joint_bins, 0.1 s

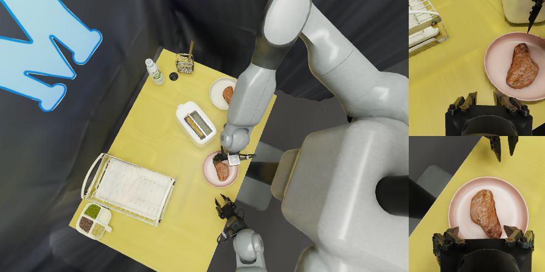R joints 42 76 -106 114 58 -25 -20, 259 53 102, -14 25 -96, 83 56 3, 89. L joints 86 -1 10 -136 -64 13 -34, 217 233 81, 46 -22 -86, -46 -89 -1, 35. Camera 364 87 953, 6 -14 -99, -91 -41 0

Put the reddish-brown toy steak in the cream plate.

127 130 128 125 128 129 125 255 128 128 128 128 128 128 128 103
